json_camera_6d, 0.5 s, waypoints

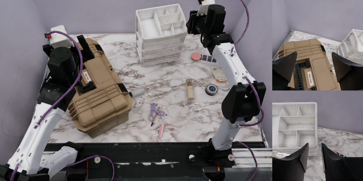R 259 -316 926, -21 -67 72, 98 -19 10, 30. L -231 -164 741, -17 -82 55, 96 -25 -7, 87. Camera 952, 0 -49 -87
{"right": {"position": [0.259, -0.316, 0.926], "rotation": [-0.069, -0.721, -0.690, 0.976, -0.193, 0.104], "gripper": 0.030}, "left": {"position": [-0.231, -0.164, 0.741], "rotation": [-0.198, -0.518, -0.832, 0.965, -0.253, -0.072], "gripper": 0.087}}

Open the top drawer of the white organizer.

{"right": {"position": [0.226, -0.253, 0.946], "rotation": [-0.083, -0.737, -0.670, 0.975, -0.198, 0.098], "gripper": 0.037}, "left": {"position": [-0.231, -0.164, 0.741], "rotation": [-0.198, -0.518, -0.832, 0.965, -0.253, -0.072], "gripper": 0.087}}
